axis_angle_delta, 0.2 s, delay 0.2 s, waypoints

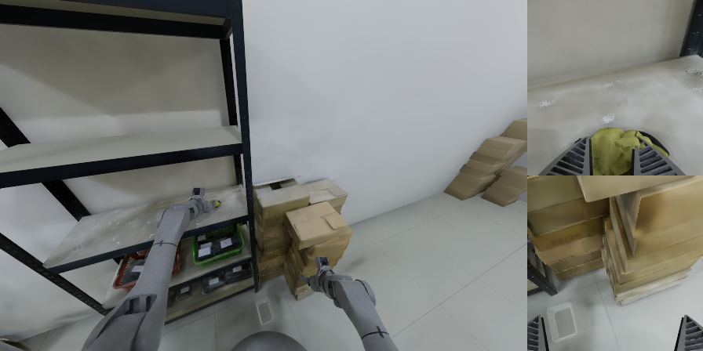R 435 -225 -219, 48 0 -88, -1 -100 0, 119. L 732 337 29, 82 2 -57, 2 -100 -1, 36. Base. Camera 58 25 636, 85 0 -53, 0 -100 0

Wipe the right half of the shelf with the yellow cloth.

right position: 0.0 0.0 0.0; rotation: 0.00 1.00 0.01 0.1; gripper: 11.9
left position: 1.5 -2.0 0.0; rotation: -0.40 0.89 -0.24 1.3; gripper: 3.6
base: 0.0 0.0 -0.1
